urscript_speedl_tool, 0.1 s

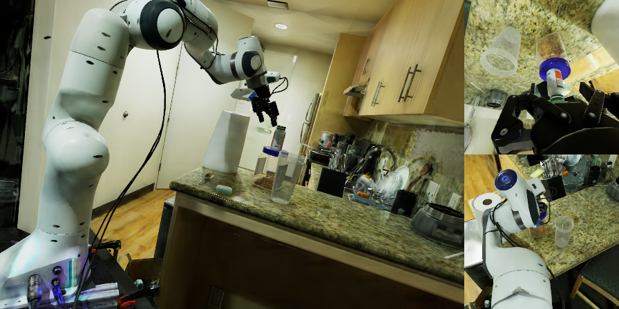R 170 69 1150, 49 83 25, -47 0 88, 88. Camera 345, 4 19 98, 97 -22 0

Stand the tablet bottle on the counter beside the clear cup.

speedl(in_tool([-0.017, 0.007, 0.023, -0.03, 0.06, -0.01]), a=5)
rq_move(0)
